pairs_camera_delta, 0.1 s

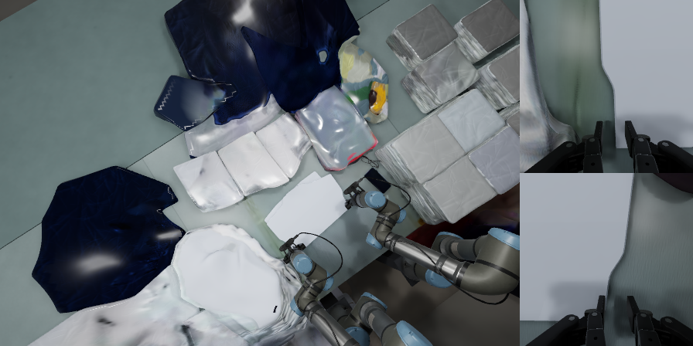R 503 148 1448, -4 8 100, 76 -64 8, 30. L 175 421 1411, -4 8 100, 76 -64 8, 30. Camera 1494, 1 -12 -99

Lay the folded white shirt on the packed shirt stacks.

R: position x=+0 y=+2 z=+2 grip=+1 | L: position x=+0 y=+1 z=+2 grip=-1
